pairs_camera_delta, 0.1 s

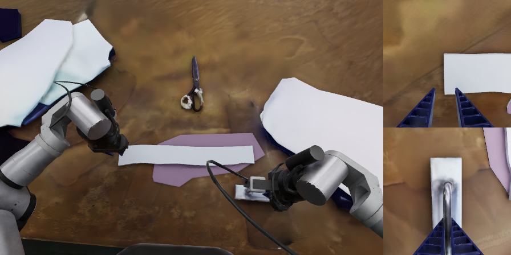R 240 214 770, -26 38 89, 8 -91 42, 9. L -267 93 832, 0 41 91, 100 -1 0, 31. Camera 840, 0 -41 -91

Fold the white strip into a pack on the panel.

R: position x=-1 y=-3 z=+4 rotation rx=+0.6 ry=-0.1 rz=+0.1 grip=-9 | L: position x=-2 y=-2 z=+0 rotation rx=+0.2 ry=-0.5 rz=+0.1 grip=+1
